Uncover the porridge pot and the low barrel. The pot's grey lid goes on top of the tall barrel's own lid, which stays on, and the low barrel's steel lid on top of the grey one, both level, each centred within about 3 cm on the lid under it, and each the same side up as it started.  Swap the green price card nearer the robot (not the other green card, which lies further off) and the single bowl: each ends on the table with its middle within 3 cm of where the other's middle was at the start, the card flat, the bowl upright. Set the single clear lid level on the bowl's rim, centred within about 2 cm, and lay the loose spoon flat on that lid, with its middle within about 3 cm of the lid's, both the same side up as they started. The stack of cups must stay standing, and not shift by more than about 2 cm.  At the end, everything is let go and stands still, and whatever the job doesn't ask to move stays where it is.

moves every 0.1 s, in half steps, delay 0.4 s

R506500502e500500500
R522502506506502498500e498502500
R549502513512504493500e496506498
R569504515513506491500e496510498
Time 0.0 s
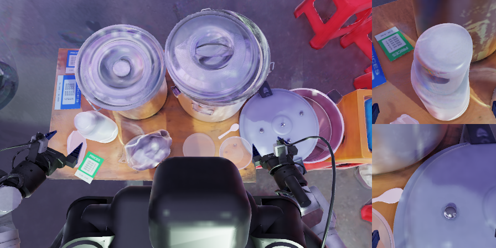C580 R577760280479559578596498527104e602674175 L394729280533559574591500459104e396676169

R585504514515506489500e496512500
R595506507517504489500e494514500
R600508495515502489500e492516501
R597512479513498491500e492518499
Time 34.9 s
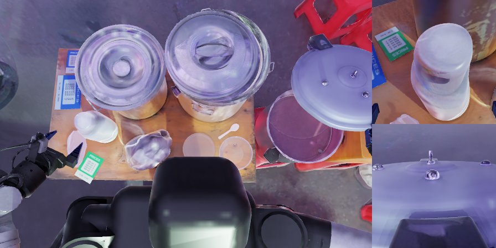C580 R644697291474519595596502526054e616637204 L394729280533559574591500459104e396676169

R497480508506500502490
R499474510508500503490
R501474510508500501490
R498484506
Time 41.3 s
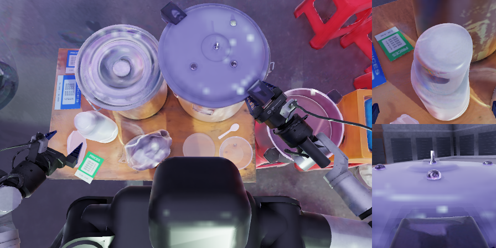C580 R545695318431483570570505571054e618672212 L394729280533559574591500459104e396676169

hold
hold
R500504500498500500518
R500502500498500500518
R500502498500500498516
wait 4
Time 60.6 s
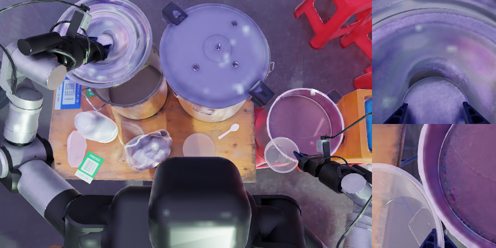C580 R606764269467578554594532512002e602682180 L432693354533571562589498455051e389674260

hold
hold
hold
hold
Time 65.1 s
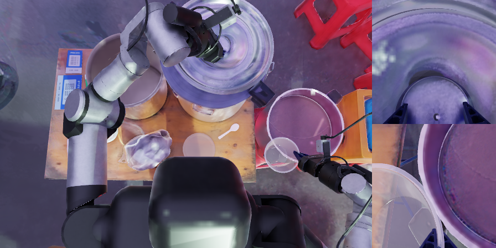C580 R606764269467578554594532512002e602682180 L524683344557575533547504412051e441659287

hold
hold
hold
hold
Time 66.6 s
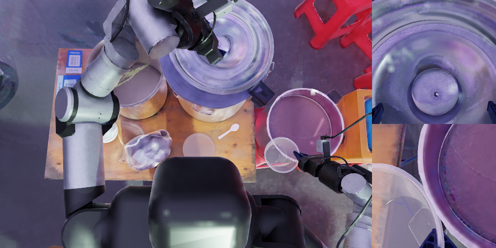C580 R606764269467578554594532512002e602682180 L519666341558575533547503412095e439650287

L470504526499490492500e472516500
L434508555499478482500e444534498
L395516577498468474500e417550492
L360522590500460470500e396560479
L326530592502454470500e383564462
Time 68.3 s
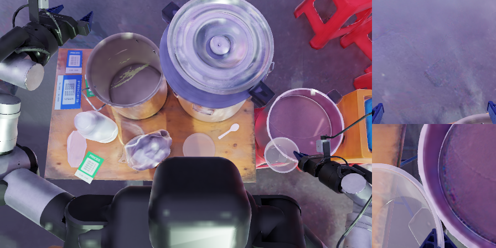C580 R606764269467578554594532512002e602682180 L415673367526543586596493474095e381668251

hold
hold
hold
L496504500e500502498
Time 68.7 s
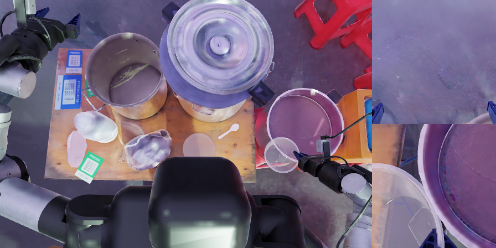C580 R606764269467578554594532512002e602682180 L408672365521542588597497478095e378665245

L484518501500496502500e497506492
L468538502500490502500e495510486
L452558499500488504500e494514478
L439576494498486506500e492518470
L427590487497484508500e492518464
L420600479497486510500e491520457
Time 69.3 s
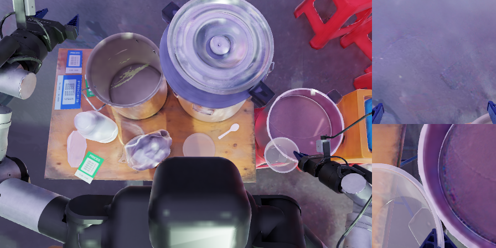C580 R606764269467578554594532512002e602682180 L406674365519541589598498480095e377666244

L415614466497486512500e490520449
L412622450497486514500e490516441
L421628433495492514500e491512434
L428630417491496517500e493508432
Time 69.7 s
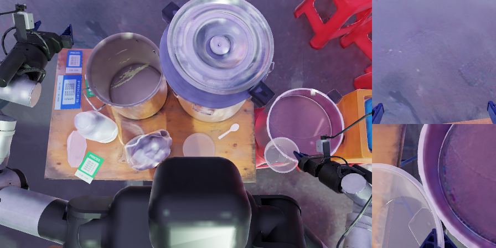C580 R606764269467578554594532512002e602682180 L393689364508542590599503490095e376670237

L433630402489498517500e495502430
L448628387489504515500e497494428
L461628370485508513500e499488426
L476626355481512511500e503482428
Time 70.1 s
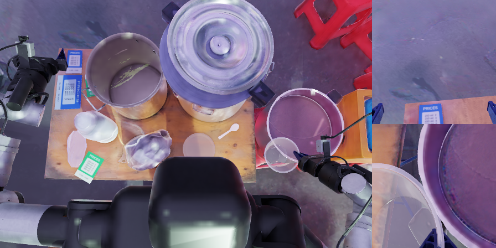C580 R606764269467578554594532512002e602682180 L376713353497544590599514497095e374672226

L489616344478516508500e505476429
L503608335476518504500e507470433
L514598327476518500500e508464439
L526586322474520496500e510462445
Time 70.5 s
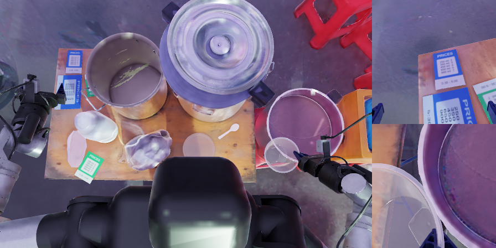C580 R606764269467578554594532512002e602682180 L366738330495551586597525491095e373671211

L531576317470520494500e511460451
L536562323469518492500e513460457
L539544337473516490500e512462465
L540532349475514488500e512464471
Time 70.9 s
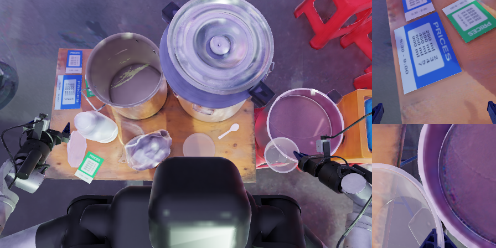C580 R606764269467578554594532512002e602682180 L369761293507565576593523472095e375664197

L537522367477510490500e510468477
L531514392481508491500e509474483
L525506422487506493500e507482487
L513504453492502495500e504490494
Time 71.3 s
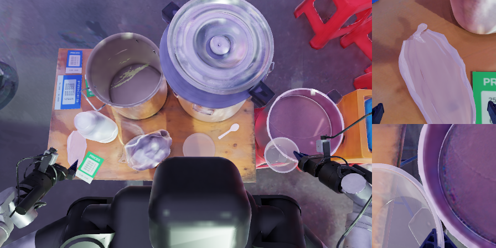C580 R606764269467578554594532512002e602682180 L377770259521577560589509456095e377656190

L505502480e502496498
L500500494
L500500496
hold
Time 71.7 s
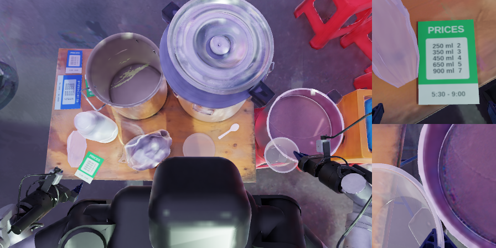C580 R606764269467578554594532512002e602682180 L382772244527581551588501452095e378652187

hold
hold
L494506502504500500500e504514494
L486524505512498499500e511546479
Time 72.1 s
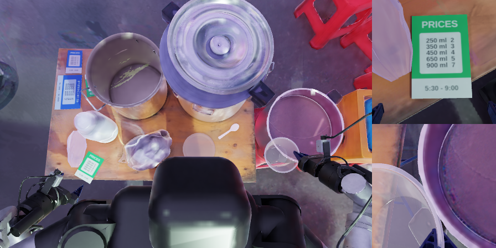C580 R606764269467578554594532512002e602682180 L382772242528582550588500452095e379653187

L490550507518496495500e520586471
L513570511521498489500e526612476
L535572518519502487500e527612490
L535554514511502489500e520578501
L517524507504500496500e508534503
L504506500
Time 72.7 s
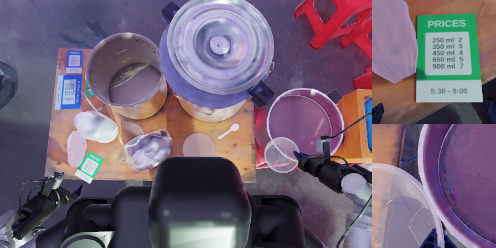C580 R606764269467578554594532512002e602682180 L381779243529576558588502453095e381662183

hold
hold
hold
L500502500500500500494
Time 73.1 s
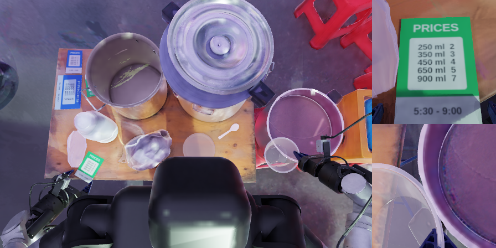C580 R606764269467578554594532512002e602682180 L386787246534570563588500453095e385676182

L502504502500500500494
hold
hold
hold
hold
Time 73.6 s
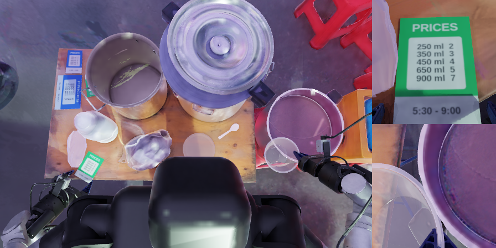C580 R606764269467578554594532512002e602682180 L386787246534570563588500453092e385676182

L502506506
L505508508
L505508508
L502506504
L502506504
L502506504
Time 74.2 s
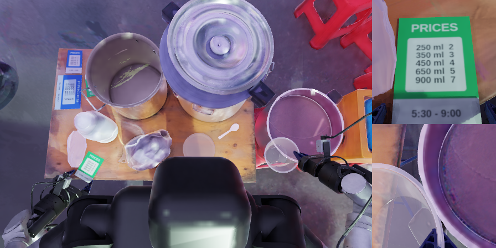C580 R606764269467578554594532512002e602682180 L387788247534570563588500452090e385677183

L502504502
L500504498
L500502494
L498502494
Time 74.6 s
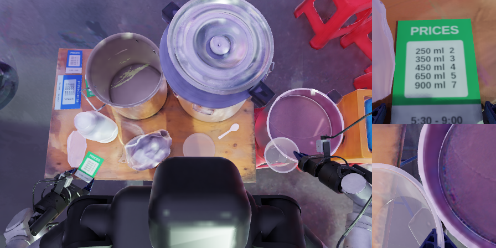C580 R606764269467578554594532512002e602682180 L387789248534569563588500452090e385678183

L498502494500500500482
L498502494500500500482
L500502496500500500489
L500502496498500500493
L500502496498500500493
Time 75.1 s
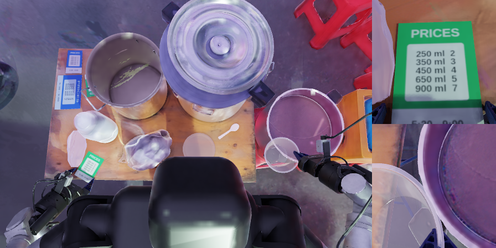C580 R606764269467578554594532512002e602682180 L388789248534569564588500452087e385678183

L500502496498500500493
hold
hold
hold
hold
L500500500
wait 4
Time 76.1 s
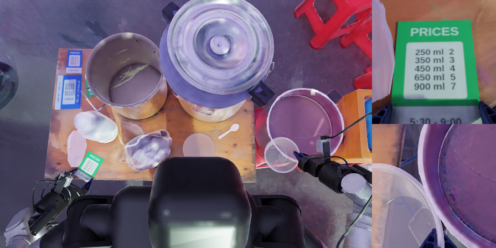C580 R606764269467578554594532512002e602682180 L387789248535569563588500452079e385678183

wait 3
L504492496e501492492
L515470489e501470480
L525452490e500450474
L526456494e501456480
L514478501e501480490
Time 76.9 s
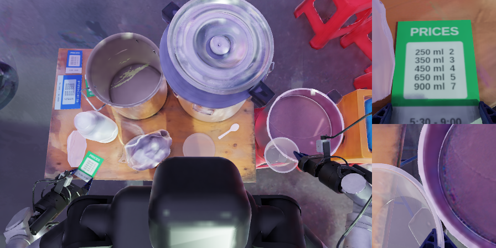C580 R606764269467578554594532512002e602682180 L388789247535570563588500452079e385677183

L502492504
L496496506
L496496506
L498498506
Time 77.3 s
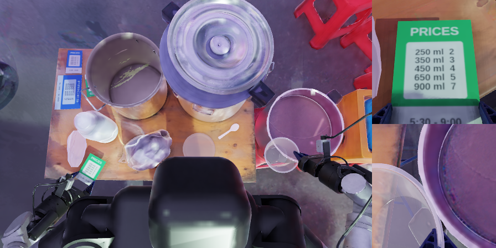C580 R606764269467578554594532512002e602682180 L392782245535570563588499452079e385671179

L498498504
L498498504
hold
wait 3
L548460533514520493490e491490511
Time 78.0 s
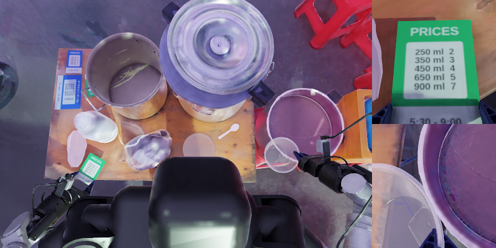C580 R606764269467578554594532512002e602682180 L392781245534570563588500452079e384669180

L646382578535554478490e474470532
L670360576540562473504e471466538
L595422534521534485500e483482521
L524482504504508496500
L502500498500500500490
hold
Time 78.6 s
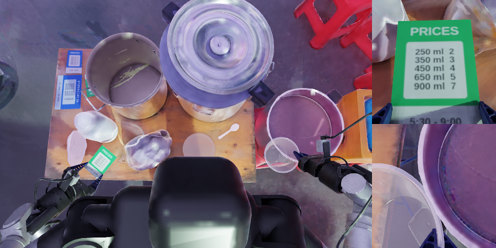C580 R606764269467578554594532512002e602682180 L409767255555556562575501433079e382667182

L500500498500500500504
L513500511502498498500e500506502
L547500539508492493500e504526502
L597496571513488485490e508552505
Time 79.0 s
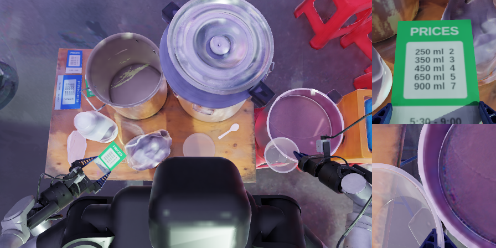C580 R606764269467578554594532512002e602682180 L416761257563550560568502427079e381666185

L646488588512486477490e513574513
L684474587508490471504e518588525
L715456567502500468500e520592535
L725440539496510468500e523588543
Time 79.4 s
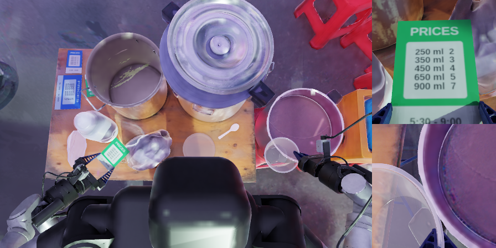C580 R606764269467578554594532512002e602682180 L422761263561546564571503430079e381669185

L711432505494518470490e523576545
L671434484494522476490e519558541
L607454481495518486504e512534529
L545478489498508494500e505514512
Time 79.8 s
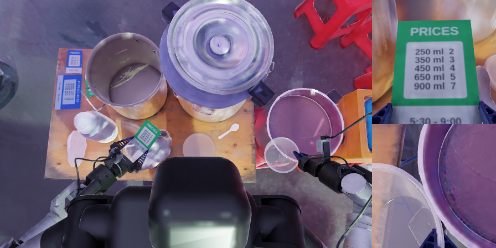C580 R606764269467578554594532512002e602682180 L459756278565533569574492434079e385686190

L512496495
L504500498500500498490
hold
L502502498500500500504
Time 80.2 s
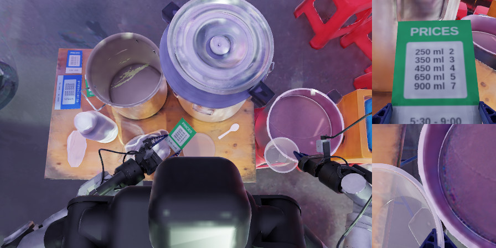C580 R606764269467578554594532512002e602682180 L487746277576526559564480426079e388696197

hold
L506508500498500502500e504506502
L521530507496502506490e515524515
L545554515493506511490e530548534
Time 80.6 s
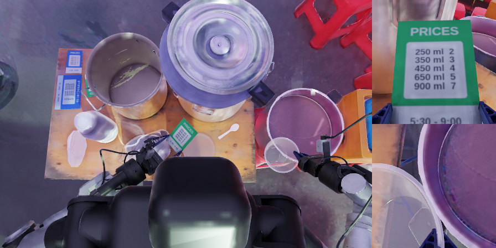C580 R606764269467578554594532512002e602682180 L488745277577525559564480426079e388697197

L573574515491512515504e546568555
L601584509491520519500e563576574
L624586499490528523500e578576591
L637578486492536529490e591568604
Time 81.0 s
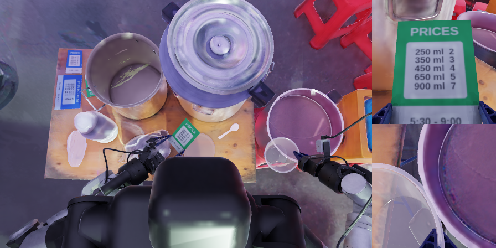C580 R606764269467578554594532512002e602682180 L491750277576529558564480426079e391700199

L640566472498542530490e600552609
L630556461502546532504e602534605
L607546456504544534500e599518595
L581534460508540532500e588506580
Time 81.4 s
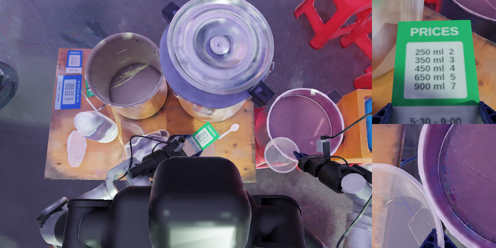C580 R606764269467578554594532512002e602682180 L513767278579545543554483418079e404714214

L554524470510532525500e568498559
L529514484507518518500e541496535
L510506495503508508500e517498515
hold
